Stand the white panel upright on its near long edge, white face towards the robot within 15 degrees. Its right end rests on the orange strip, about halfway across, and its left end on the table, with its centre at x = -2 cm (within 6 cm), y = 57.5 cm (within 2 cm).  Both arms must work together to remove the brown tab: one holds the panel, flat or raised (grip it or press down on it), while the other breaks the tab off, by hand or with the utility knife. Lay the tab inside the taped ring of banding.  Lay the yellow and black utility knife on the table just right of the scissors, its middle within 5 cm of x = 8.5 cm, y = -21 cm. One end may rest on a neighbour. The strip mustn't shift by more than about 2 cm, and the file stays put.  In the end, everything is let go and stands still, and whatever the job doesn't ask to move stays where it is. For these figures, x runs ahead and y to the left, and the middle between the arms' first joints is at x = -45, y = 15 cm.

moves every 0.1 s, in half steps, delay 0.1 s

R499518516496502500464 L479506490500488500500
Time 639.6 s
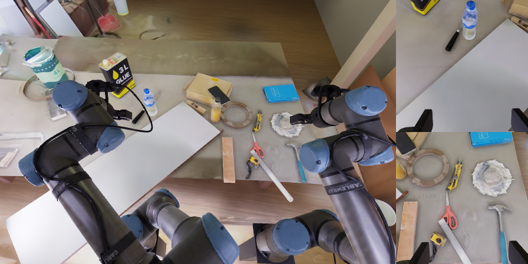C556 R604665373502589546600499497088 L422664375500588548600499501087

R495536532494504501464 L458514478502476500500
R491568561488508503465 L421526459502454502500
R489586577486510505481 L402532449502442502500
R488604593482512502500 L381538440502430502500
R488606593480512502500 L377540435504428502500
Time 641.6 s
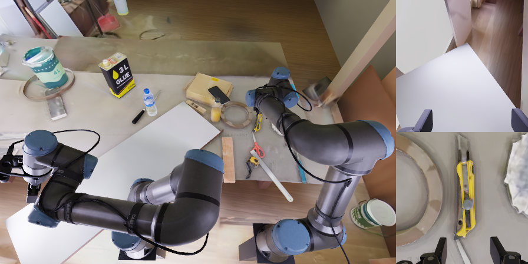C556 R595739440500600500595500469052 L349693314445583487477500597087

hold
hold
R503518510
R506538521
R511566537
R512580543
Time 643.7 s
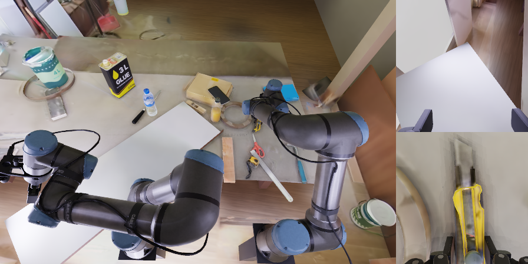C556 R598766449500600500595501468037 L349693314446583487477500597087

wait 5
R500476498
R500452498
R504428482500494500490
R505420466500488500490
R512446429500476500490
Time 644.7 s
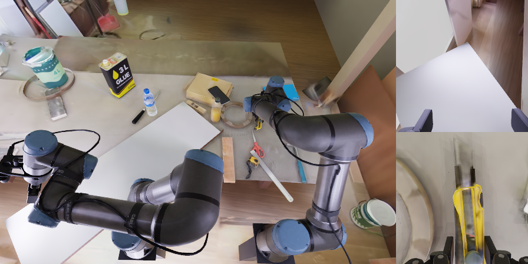C556 R598758447500600499595500470037 L349693314446583487477500597087

R516474407502470500490
R520496389502464500490
R519494391502464500490
R519496391500464498490
R519498393502464498490
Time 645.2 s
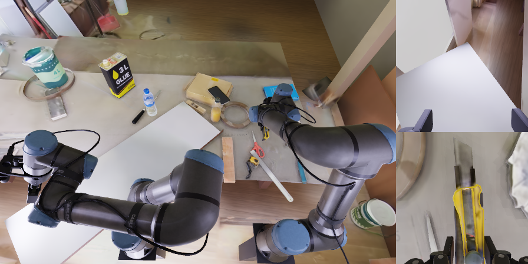C556 R601753424500600499600500495037 L349693314446583487477500597087

R513520419502474500490
R509540445502480500490
R504554478500492500490
R503554490
R500540502
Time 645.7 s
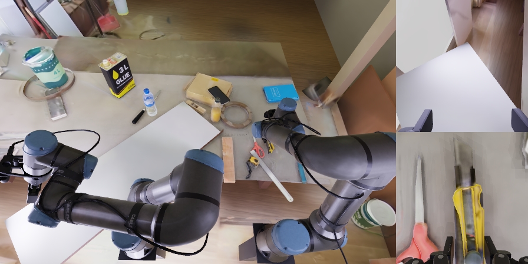C556 R604760410500600500599500512037 L349693314446583487477500597087

R500530500
R500512502
R500506502
hold
hold
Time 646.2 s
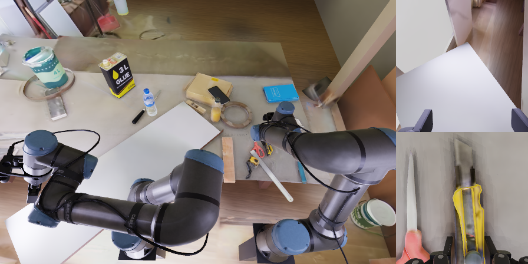C556 R604765409500600500599500512037 L349693314446583487477500597087

hold
R500498502500500500514
R500498502500500500510
R500498500500500500510
R500498500500500500507
hold
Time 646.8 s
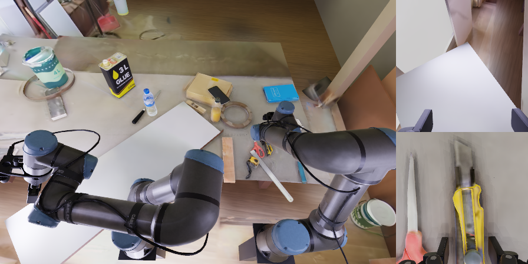C556 R604765410500600500599500512048 L349693314446583487477500597087

hold
hold
hold
R500476500 L501512484502496496460
R500454500 L505524466505492490460
R492416501500502500500 L511546437510484483460
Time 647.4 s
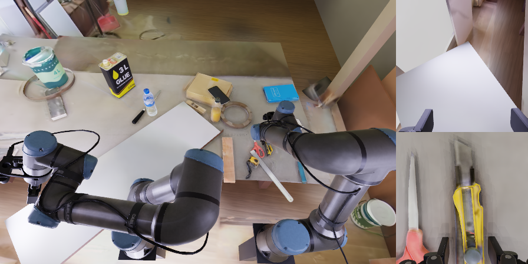C556 R604763410500600500599500512047 L350694312447584487476500597077

R484396501500506500500 L517558421512480479460
R438410501500520500460 L520572403514476477460
R398442499502534500460 L521576399514474475460
R364480496500544500460 L521578395514474473467
R362492496500546500469 L521578395515472471483
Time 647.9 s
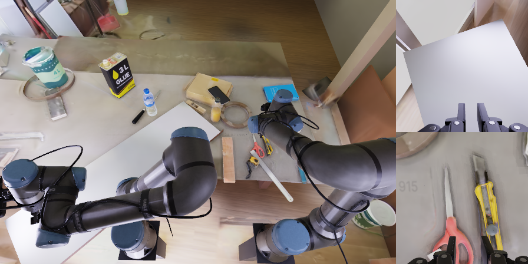C556 R592746410500600500600500497024 L353709293465593488459496591011

R360506496500546500485 L521578395516474473493
R360508498500546500493 L519580395516472473500
R360514498500546500500 L519580395514474473500
R362516496500548500500 L521580397515472471500
R362520496500548500500 L520586403512476475500
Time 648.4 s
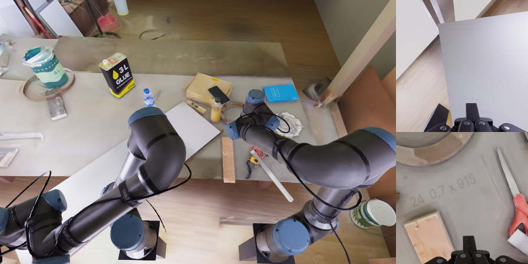C556 R560746409500600500592500461000 L358727269488599494440497580000

R362522498500546500500 L516592407512480481500
R372524499500542500500 L508594428507488489500
R384522498500538500500 L505590446504494494500
R416516497500528500500 L501570470
R440512499500520500500 L500552476
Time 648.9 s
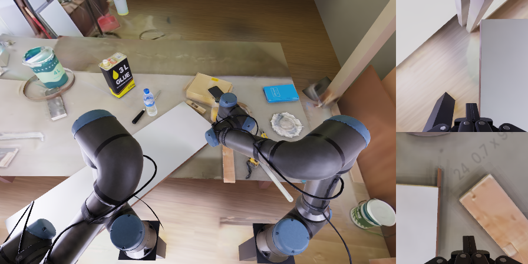C556 R531751408500600500574500432000 L361747252500600500431500572000

R472508500500508500500 L499524488
R488504501 L501510494
hold
hold
R496518502 L496518504
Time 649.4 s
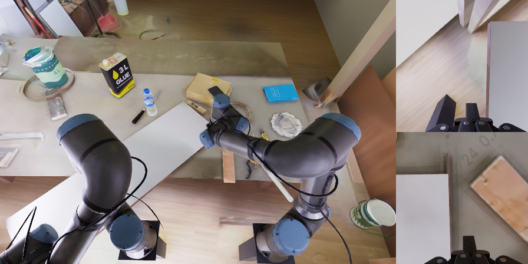C556 R526752408500600500569500428000 L361752250500600500431500572000

R492536505 L492538505
R490552505 L489556509
R492556505 L489560509
R494550503 L491552509
R496542504 L494544505
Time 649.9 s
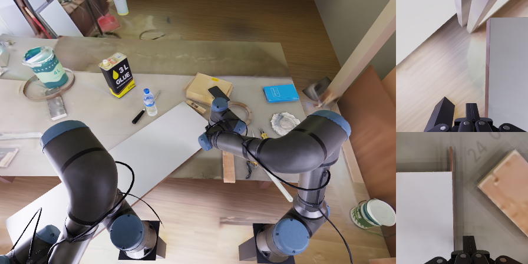C556 R524760410500600500570500428000 L359761251500600500431500572000

R494524505 L491522509
R489512511 L489510513
R487502507500502500500 L481500516500502500500
R488500501 L477500514
R489500493500506500500 L464500517500504500500
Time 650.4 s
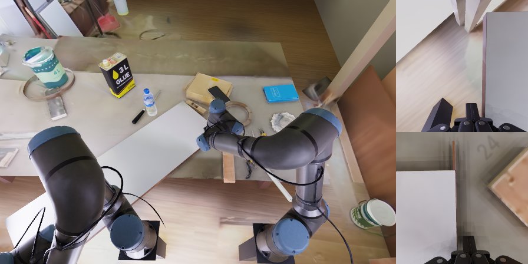C556 R522764411500600500569500428000 L356766254500600500431500572000

R485500493 L458500520500504500500
R481500490500506500500 L445500527500508500500
R479500490500506500500 L443500531500508502500
R479500488500508500500 L439500533500508502500
R479500490500508500500 L441500533500506502500
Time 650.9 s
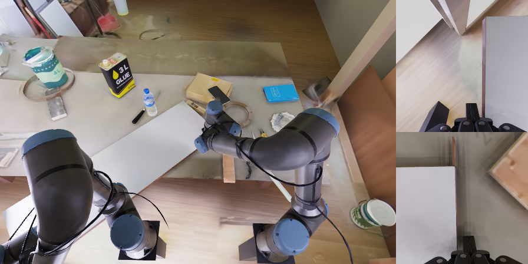C556 R518764409500600500566500425000 L346766259500600500435500576000

R479500490500508500500 L439498535500506500500
R479500490500508500500 L441500537500506500500
R479500490500506500500 L441500537500508500500
R479500490500506500500 L443500537500508500500
R477500492500506500500 L443500537500508500500
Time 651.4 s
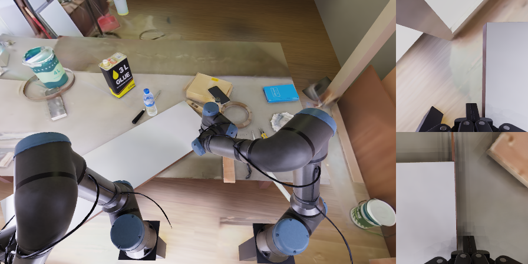C556 R514764407500600500561500421000 L333766267500600500439500579000

R477502492500508500500 L443500537500506500500
R479502492500506500500 L449500536502506500500
R483502492500506500500 L453500534502506500500
R486500495 L466500525
R490502497 L472500520
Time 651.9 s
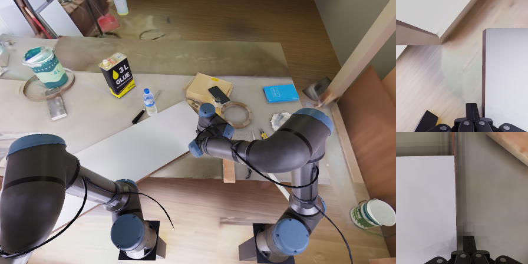C556 R509764405500600500557500418000 L322766274500600500443500582000

R494502497 L487500509
L494500505
hold
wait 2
R502480500 L500480500
R502460498 L500460498
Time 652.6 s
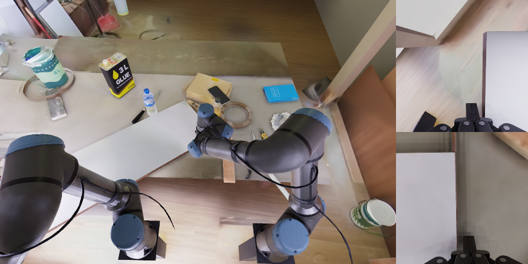C556 R508764405500600500557499418000 L320765276500600500443500582000

R506442499500502500522 L497446508
R508440501502502500522 L494450518
R526458522502502500521 L491470539
R545478540502500500509 L486486551
R558496553 L488508549
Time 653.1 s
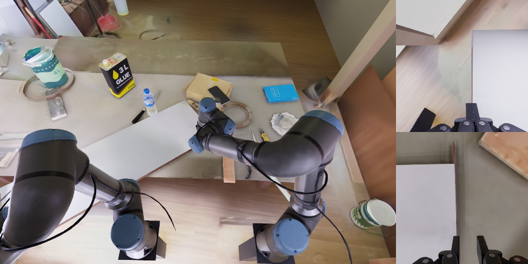C556 R511754406500600500556500417022 L319757280500600500443500582000

R558502551502500500500 L491518537
R557504555 L496522518
R557504555 L497520508
R548502546502500500500 L500518500
R541502536 L500516500
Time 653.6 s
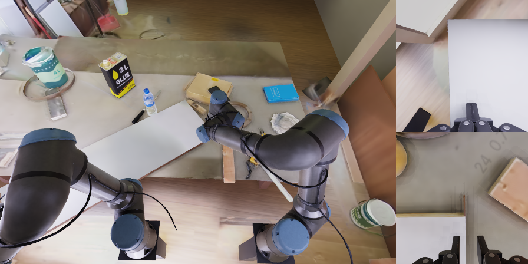C556 R524754418500600502556501417022 L317760286500600500443500582000

R522502520 L502516500
R511502511 L500514500
L502512500
L502506500
L502504500
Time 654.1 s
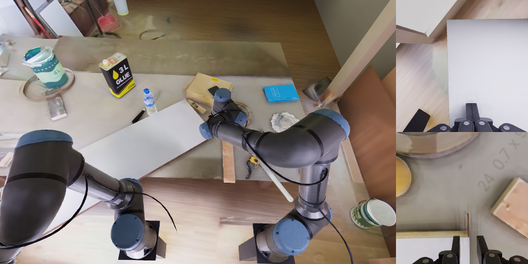C556 R528754422500600502556502417022 L317762286500600500443500582000

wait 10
R510508505
R519516512
R519526512500500500492
R511532507500500500492
R504534502500500500492
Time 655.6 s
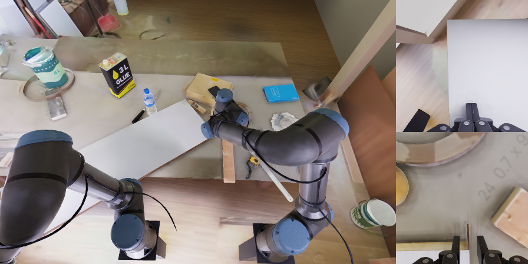C556 R530757424500600502556502417018 L317762286500600500443500582000

R502534500
R500530500
R500530500
R500518500500500500486
R500510498500500500486
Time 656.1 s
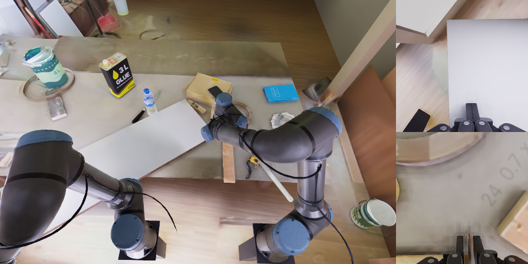C556 R531764424500600502556502417014 L317762286500600500443500582000

R500500498500500500486
hold
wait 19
R500500498500514500498
R502500496500526500498
R503500494500540502498
